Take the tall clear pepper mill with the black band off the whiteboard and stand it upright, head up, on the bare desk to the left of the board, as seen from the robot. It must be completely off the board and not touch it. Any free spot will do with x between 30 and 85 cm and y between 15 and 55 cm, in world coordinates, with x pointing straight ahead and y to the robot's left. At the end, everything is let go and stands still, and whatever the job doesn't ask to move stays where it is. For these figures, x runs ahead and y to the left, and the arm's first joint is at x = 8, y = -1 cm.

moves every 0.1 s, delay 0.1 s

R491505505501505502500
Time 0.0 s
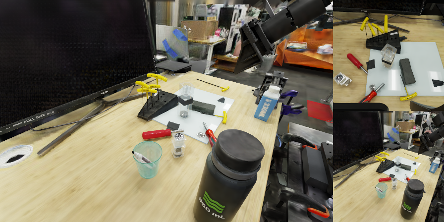C534 R558535361440569540556500583073

R482511510503511503500
R472518516504517504500
R466530520504522504500
R465540524503525503500
R467542526503527503500
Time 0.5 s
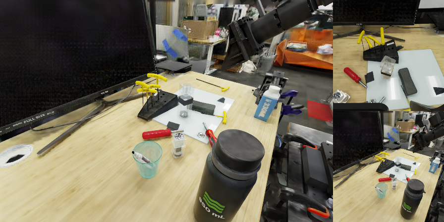C534 R547537365442562553567500574073

R467537527505528505500
R467534527506529506500
R470530524506527506500
R472526523506526506500
R475517520505520506500
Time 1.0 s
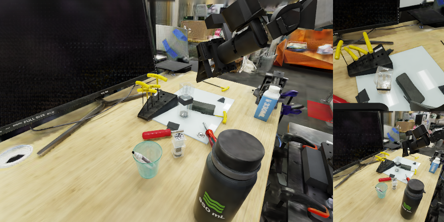C534 R535550372458557571585499552073

R478511518504514506500
R485509512503509504500
R489511508502506502500
R493512504500504500500
R495512502
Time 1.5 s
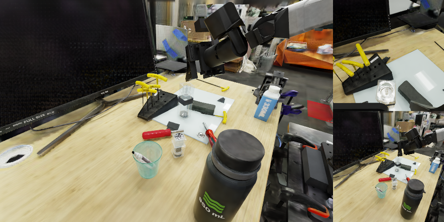C534 R529550377462551577590502543073

R497512501
R498513500499502498500
R499514500499502497500
R499515500499502497500
R499513499499501497500
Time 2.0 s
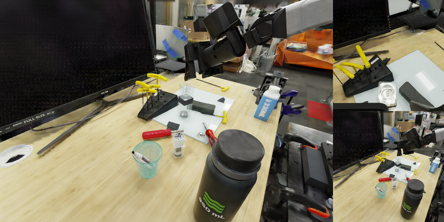C534 R528551378463551578591502542073

R500508498
R500503498
hold
hold
hold
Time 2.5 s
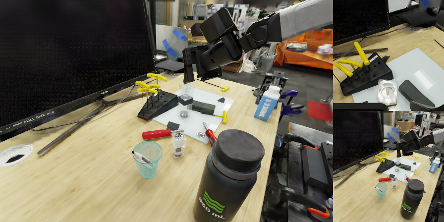C534 R528553377464552578591501541073

hold
R496507508500501500500
R492513515
R489520520500502500500
R489522523
R493519521
R494515518501501503500
R495511513501500503500
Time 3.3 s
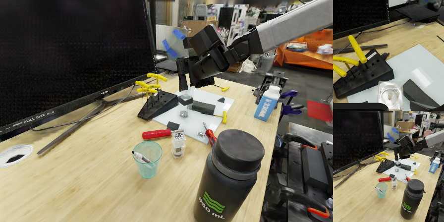C534 R525563382467553578592500539073

R496513509
R500513507
R502514506
R505513505
R506513505
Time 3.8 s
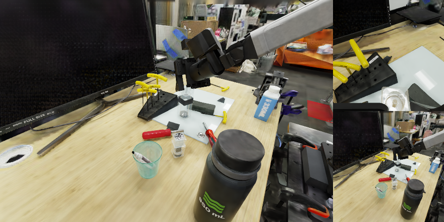C534 R522563383465550579592503539073

R507513504
R508513504499499497500
R508513504499499497500
R508513503499499497500
R507511503499499497500
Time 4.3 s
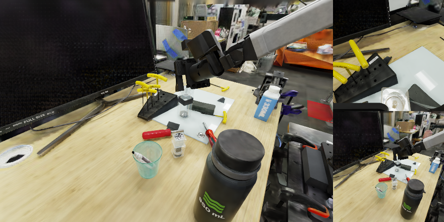C534 R523565384466550579592502539073

R502506501
R499502499
R498500498
R499500498
R499500499
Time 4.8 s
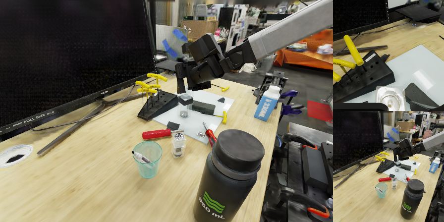C534 R524567385465551579592501540073

hold
hold
hold
R500499499500500500460
R500499499500500500460
R500499500500500500460
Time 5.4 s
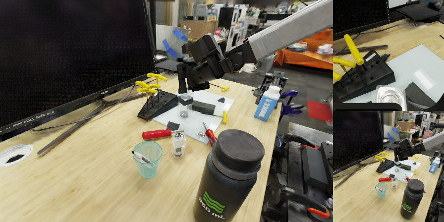C534 R524567385465551578592501540044

R501499500500501500460
R501499500500501500460
R500499500500501500460
hold
hold
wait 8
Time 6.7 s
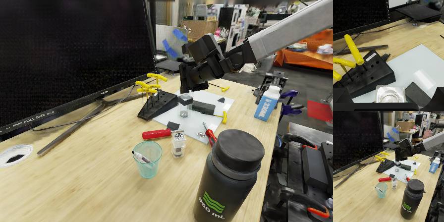C534 R524567385465551578592502540044

hold
R501495501
R501491501
R500480501
R499468501
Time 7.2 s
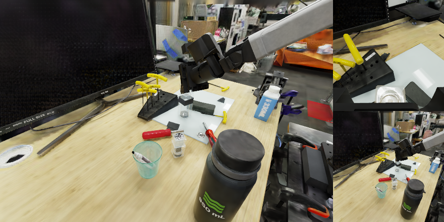C534 R524567384467553578592500539044

R498454501
R497441502502500504490
R496439500503499505490
R497440498503498506490
R493450491503495506490
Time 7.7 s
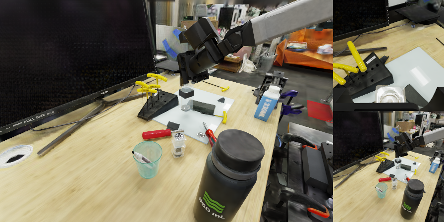C534 R523557385468555577592498539044

R488457485503493506490
R475463473503487506490
R463466463503482507490
R449468451502475507490
R441471445501471508490
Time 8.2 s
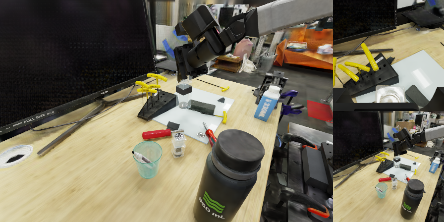C534 R516552376460555573587497549044

R434475441501468507490
R431483439501467506490
R429490437501466505490
R430491436500465505490
R433486440500467506490
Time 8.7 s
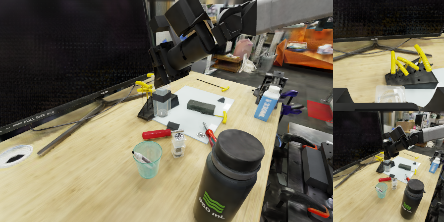C534 R494551354437556553564499577044

R438481444500469507490
R448480451501473507490
R457483455501475505490
R466490463501479504490
R472495468500482503490
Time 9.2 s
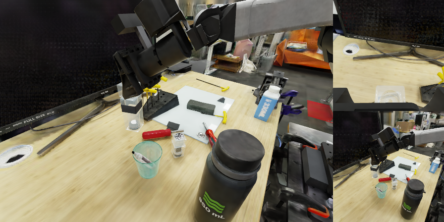C534 R476549338423554534541501591044

R481506476500486503490
R486513481500489503490
R489523485501491505490
R489531487501493506490
R488530488501493507490
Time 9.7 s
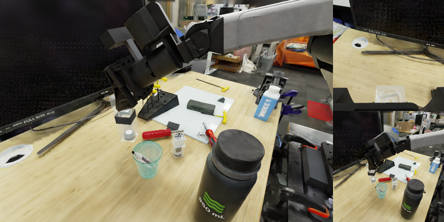C534 R475560335424558528534500594044

R485519488501493509490
R481505489501494511490
R481497489501494512490
R484499489501494510490
R487501489500494508490
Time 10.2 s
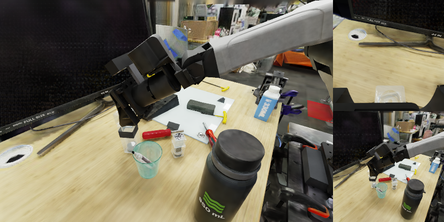C534 R474568335423557528534500594044

R488502489500494507490
R490503489500494506490
R491503488500494505490
R492503488500494505490
R492502488500494504490
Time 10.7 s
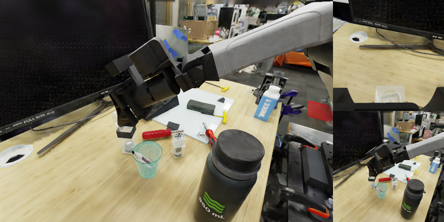C534 R473568335421555528534501594043

R492503488500494504490
R493503488500494504490
R494502489500495503490
R496502491500496502490
R497503492500496501490
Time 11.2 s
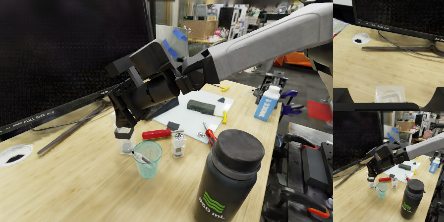C534 R472568334419553526531501595043

R498502494500497501490
R499502496
R500502498
R501502500
R501502500
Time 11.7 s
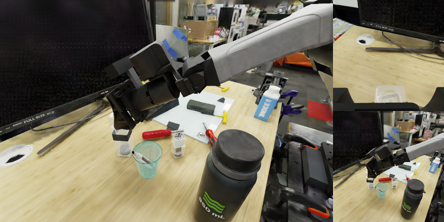C534 R471568332418551524529502596043

R501502500
R501502500
R501502500
R501502500
R501502500
R501502500
R501502500
R501502500
hold
R501502500
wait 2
R501502500499500499532
R501502500499500499532
R501502500500500499531
R501500501500500500511
R501497502
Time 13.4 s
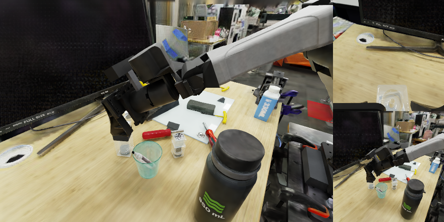C534 R471570331418552523528502596075

R501496503
R500494503
R500494503
R500494503
R504489501
R509484500
R517473497
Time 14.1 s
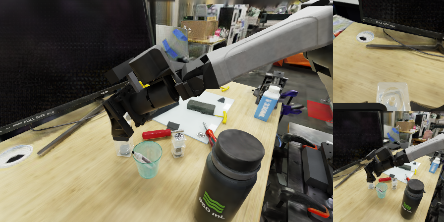C534 R473572331419554523528501596075

R523456495500501503500
R525439492500501505500
R525431490501501507500
R523440489500501507500
R523455490500501504500
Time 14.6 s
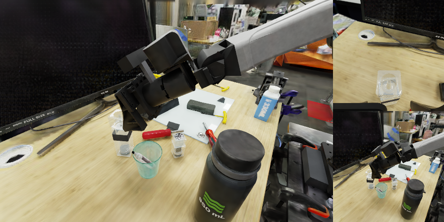C534 R482559329418553522527502596075

R518472494
R515482497
R511486498
R509486498
R507482499
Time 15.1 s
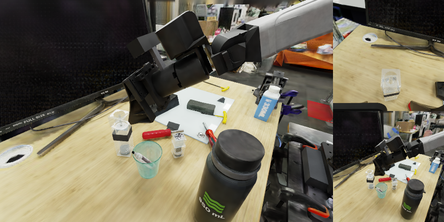C534 R485557327418554521526502596075

R505481499500502503500
R505480499500502503500
R505480499500502503500
R503481500500502503500
R502487501501502502500
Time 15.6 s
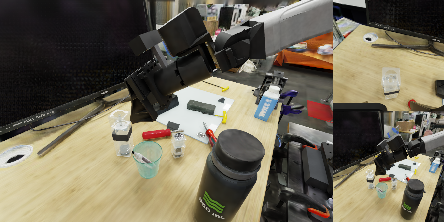C534 R486553327418552521526503596075

R501496502
R500503502
R500504501
R499502501
R498502500
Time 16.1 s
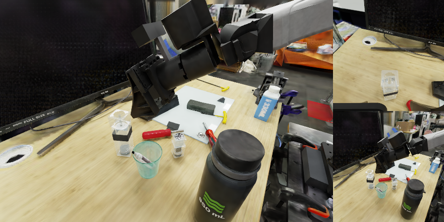C534 R487551327418552523528502596075

R498502500
R498501499
R498501500
R498501500
R498501500
R498501500
R498501500
R498501500
R498501500
R498501500
R498502500
R499503500
R499504500
